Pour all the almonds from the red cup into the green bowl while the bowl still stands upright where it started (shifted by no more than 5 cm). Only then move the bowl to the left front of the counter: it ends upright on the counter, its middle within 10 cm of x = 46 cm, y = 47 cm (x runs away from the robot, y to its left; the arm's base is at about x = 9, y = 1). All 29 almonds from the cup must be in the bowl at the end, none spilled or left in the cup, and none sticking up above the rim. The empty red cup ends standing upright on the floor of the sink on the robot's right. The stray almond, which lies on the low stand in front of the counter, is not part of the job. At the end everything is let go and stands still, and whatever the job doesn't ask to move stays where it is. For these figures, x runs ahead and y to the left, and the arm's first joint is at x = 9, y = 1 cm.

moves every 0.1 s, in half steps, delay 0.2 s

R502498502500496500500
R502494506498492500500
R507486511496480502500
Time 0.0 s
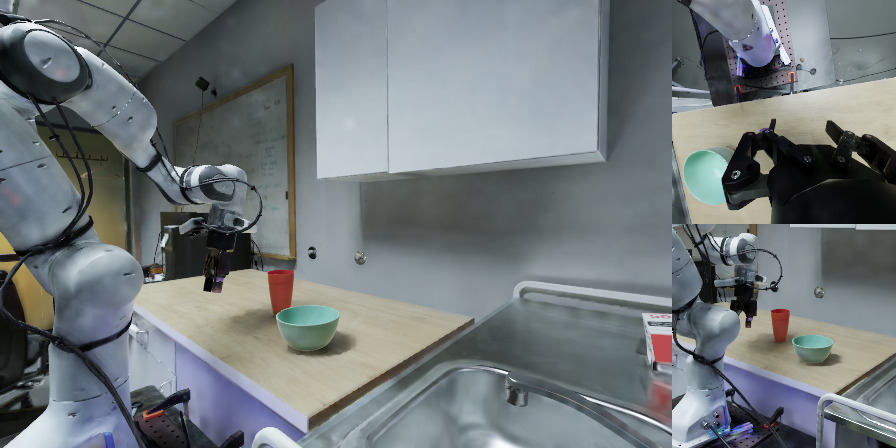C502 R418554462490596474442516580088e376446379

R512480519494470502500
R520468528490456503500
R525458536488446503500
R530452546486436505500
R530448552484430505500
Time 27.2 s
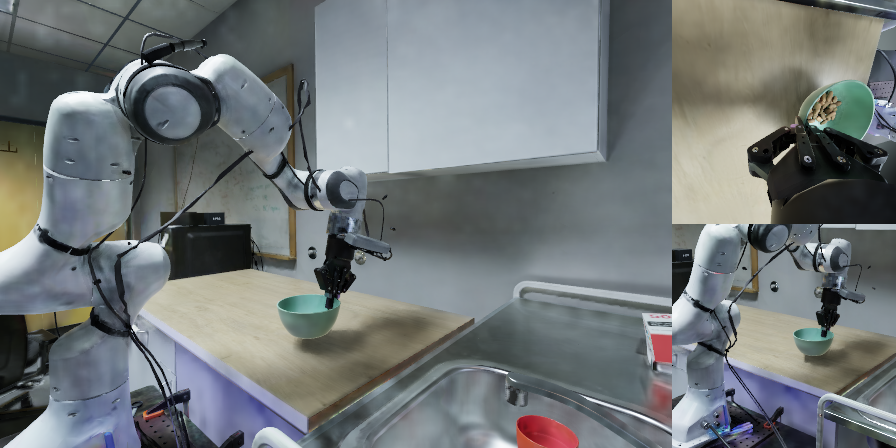C502 R497559451482597483428475435005e432455378

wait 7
R493500509
R487498513
R470496526
R455492540
R430488558500506498495
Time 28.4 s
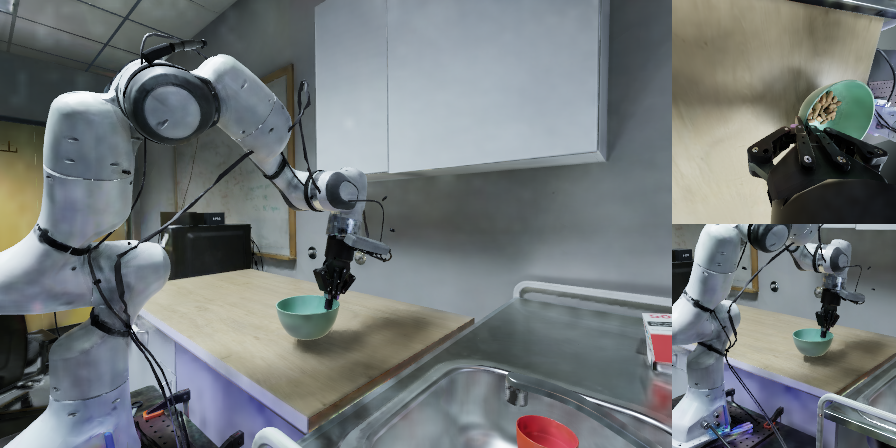C502 R495559451481597483429474435005e432455379

R413486567498510496495
R394486581498516496495
R383486588498520494495
R375488594498524494495
R373490598498528494495
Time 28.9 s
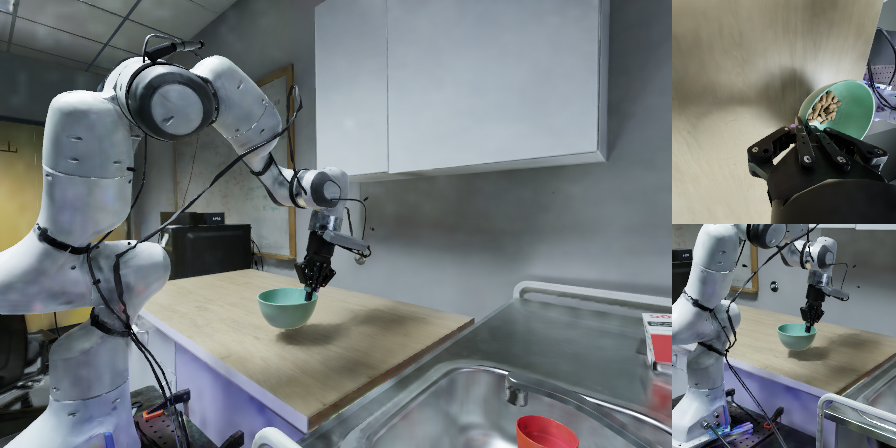C502 R478557465478596484427473437005e429453382

R373492598500532494495
R373492600500534494495
R372492602500536494495
R370492605500538496495
R372492606500540496495
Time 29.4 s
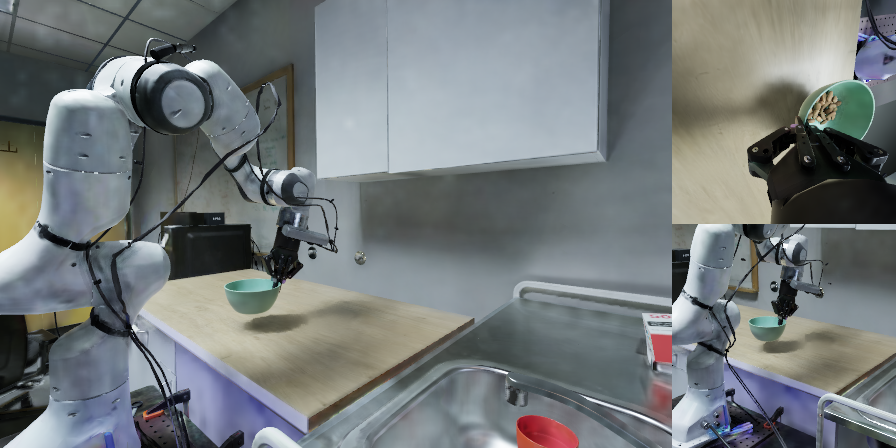C502 R455555482477596487419473448005e423450388

R372492606500540496495
R374494606500542496495
R374492608500542494495
R376492608500544494495e402490578
R378490612498544494495e386494581
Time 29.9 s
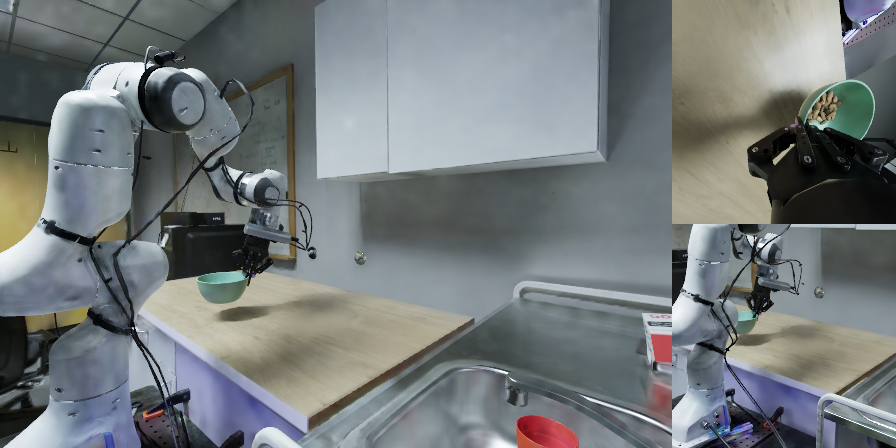C502 R428554501474596492410472467005e414447399

R380496612497544492495
R387506613495544490495
R394516607495540490495
R400518602497536492495e380530582
R417524589500526494495e394534575
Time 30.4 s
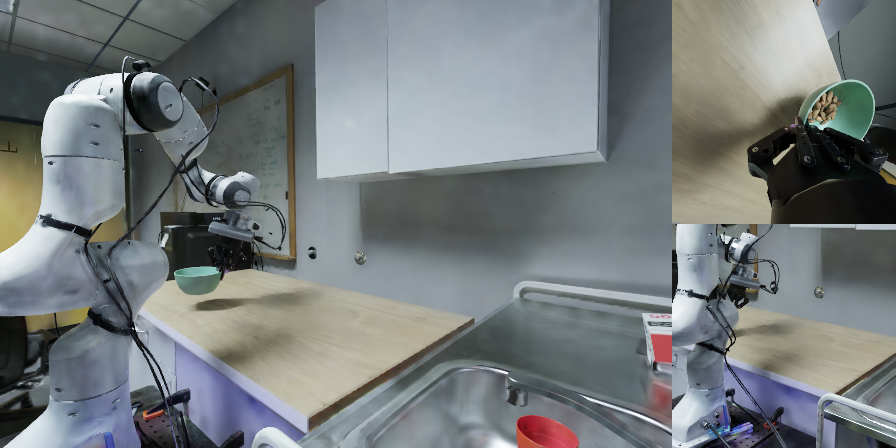C502 R402554520472596498404472491005e397447412

R430528580500518494495
R455532562499512492495
R472534546500508494495
R484526531500506496495
R492518523
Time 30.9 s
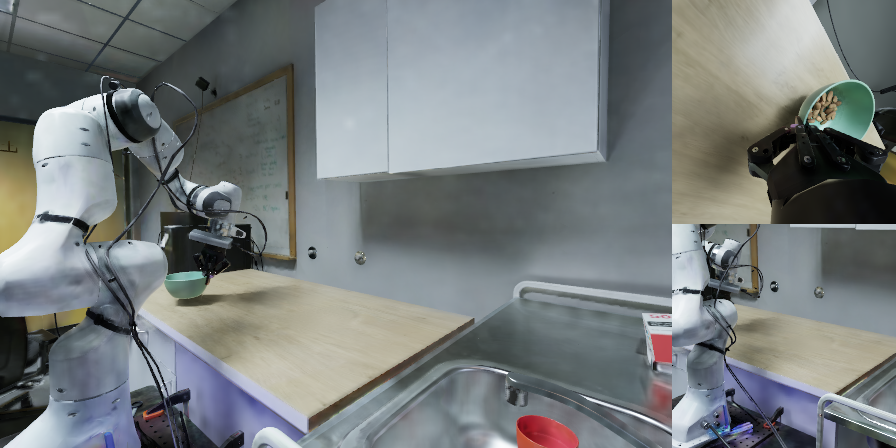C502 R386562533474597500403474503005e379452424

R497504518
R499494516
R499492512
R497492512
R497492510
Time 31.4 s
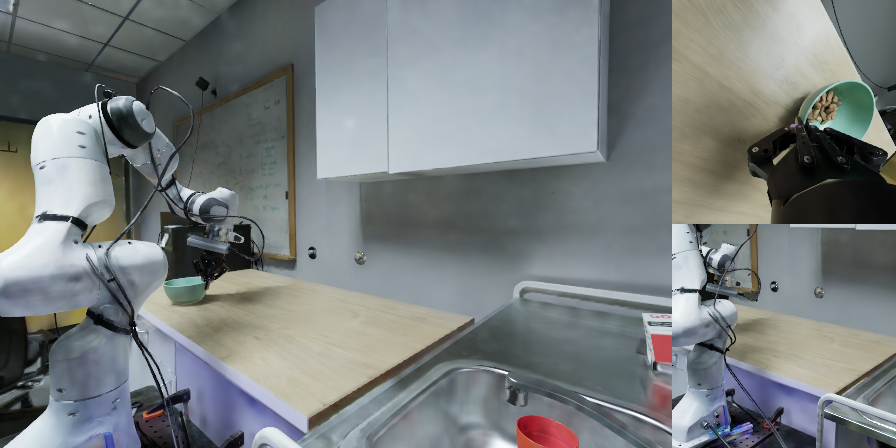C502 R386565535475597500403475505005e375455428

R496492506
R496494504
R498496500
hold
hold
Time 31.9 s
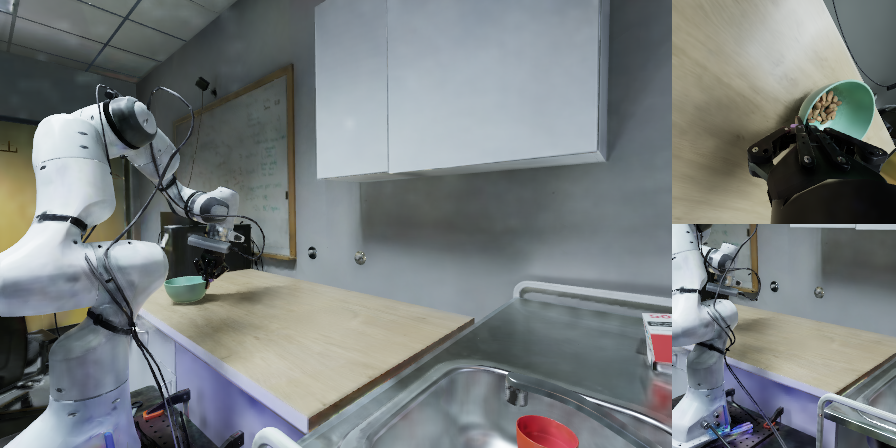C502 R385565536475597501403475504005e375455428

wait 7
R498500498
R500504498
R500506496500500500535
R500506496500500500535
R500506496500500500533
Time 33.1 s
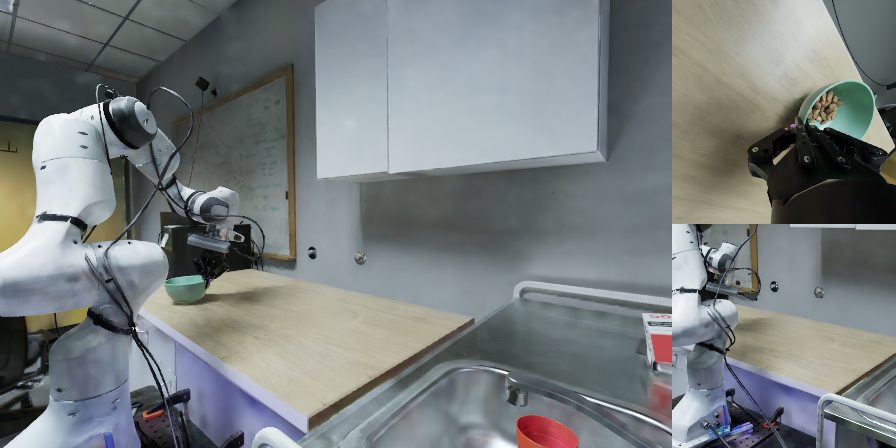C502 R385565536475597501403475505007e375455428

R500508496500500500524
R502500496500500500515
R504494496500500500506
R510470495
R516448495
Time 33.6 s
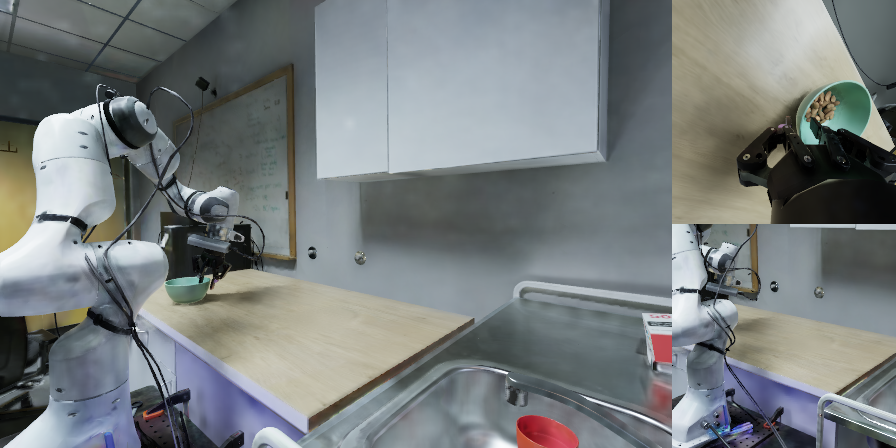C502 R385564536475597501403475505040e376455428

R526418494500500498533
R530394494498498498533
R525390490496498500540
R521398488496498500536
R517424487496498498527
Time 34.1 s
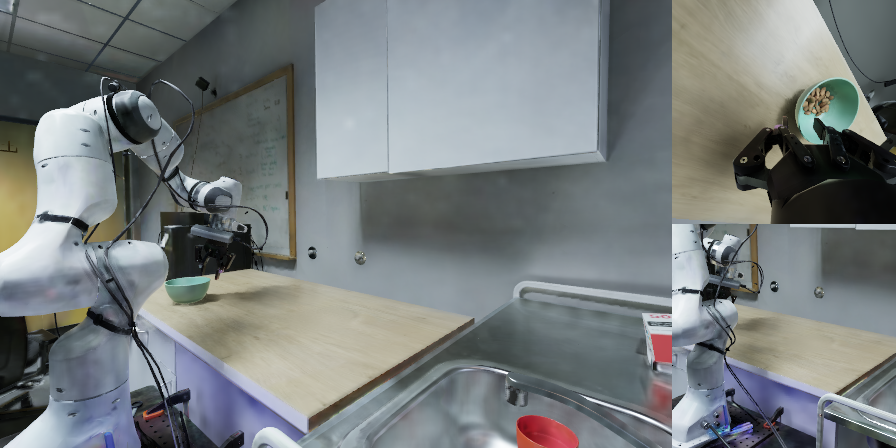C502 R389552537474597503404474505060e381452424

R511448487494498496519
R505474488494498496510
R501490490494498494500e500500500
R501498490494498494500
R501498490494498494500
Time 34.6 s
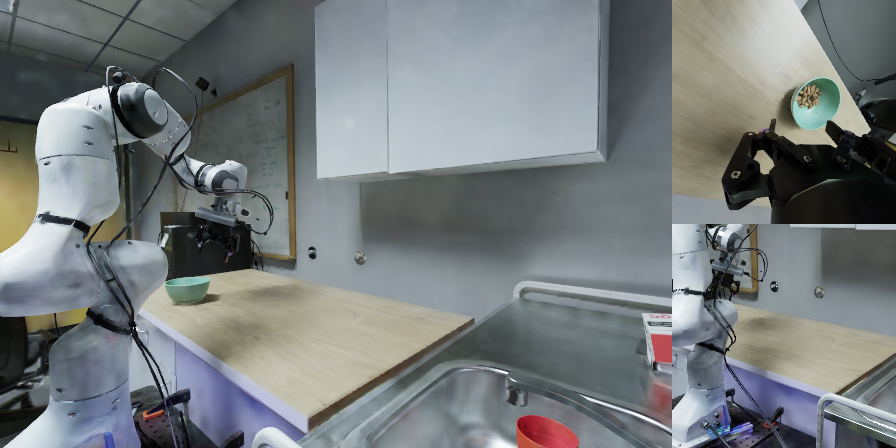C502 R391541537473596504404472505088e386450420

R501498492494498494500
R503498492494498496500
R502498494496498496500
R502498498
hold
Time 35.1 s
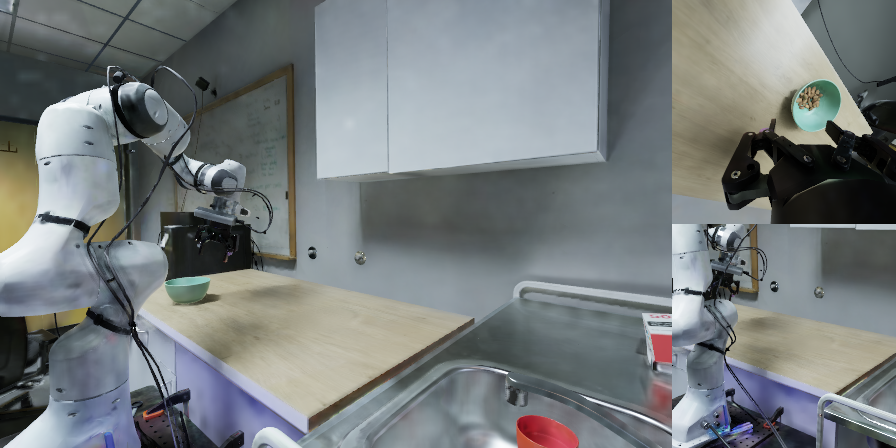C502 R391541536474597503404474505088e386449420

hold
hold
hold
hold
hold
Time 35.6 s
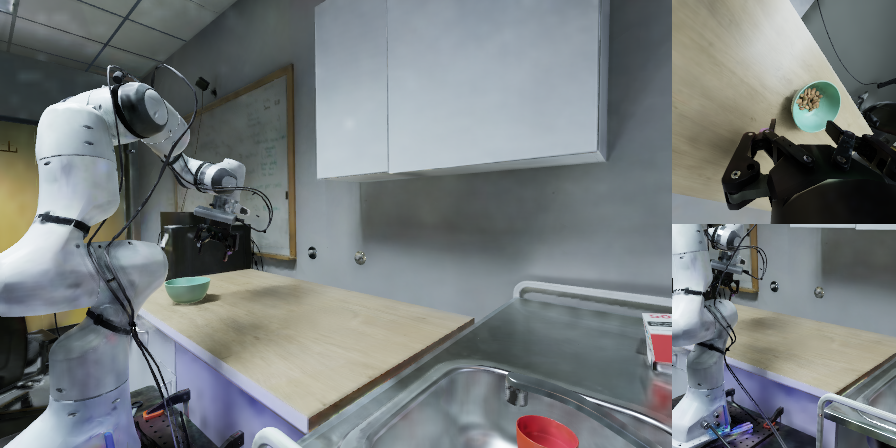C502 R391541535475597502403475505088e386449420

hold
hold
hold
hold
hold
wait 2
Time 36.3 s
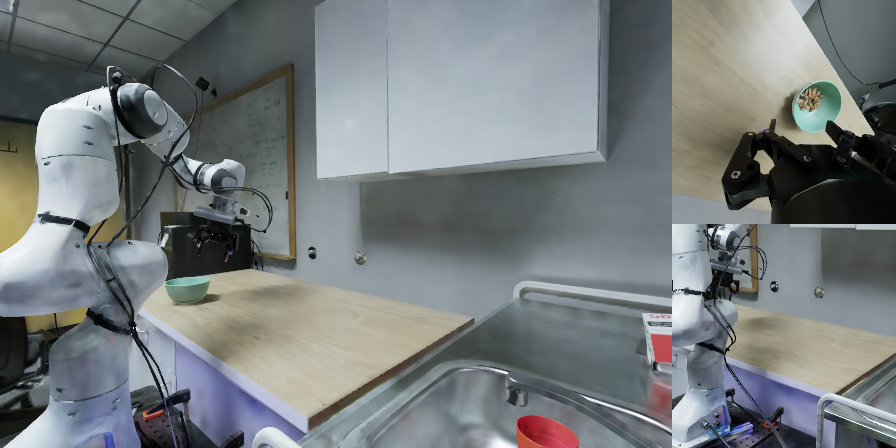C502 R391541536475597501403475505088e385450420

hold
hold
hold
hold
hold
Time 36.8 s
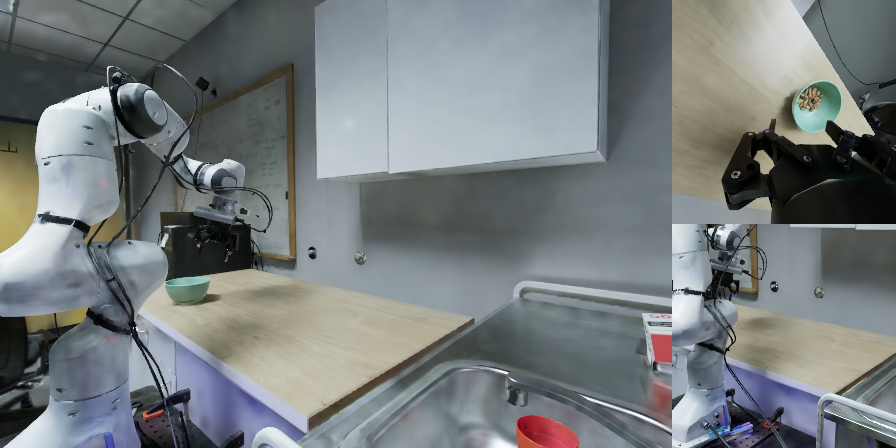C502 R391541536475597501403475505088e385450420

hold
hold
hold
hold
hold
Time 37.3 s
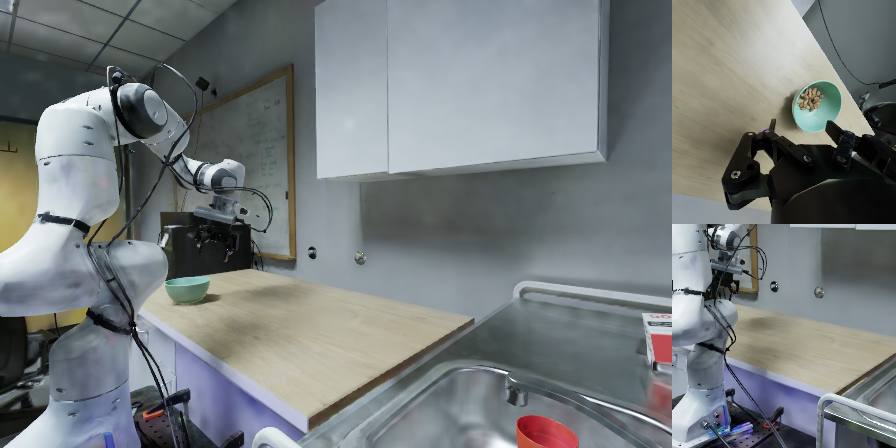C502 R391541536475597501403475505088e385450420

done
